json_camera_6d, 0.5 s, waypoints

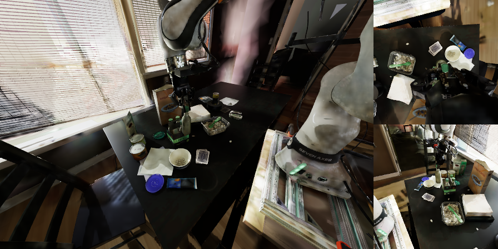R -3 -74 526, 20 89 42, -77 41 -49, 26. Camera 541, -4 -80 -59
{"arm": {"position": [-0.003, -0.074, 0.526], "rotation": [0.604, 0.223, -0.765, -0.771, 0.406, -0.491], "gripper": 0.026}}

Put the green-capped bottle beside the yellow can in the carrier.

{"arm": {"position": [-0.082, -0.093, 0.546], "rotation": [0.481, 0.230, -0.846, -0.855, 0.337, -0.394], "gripper": 0.000}}
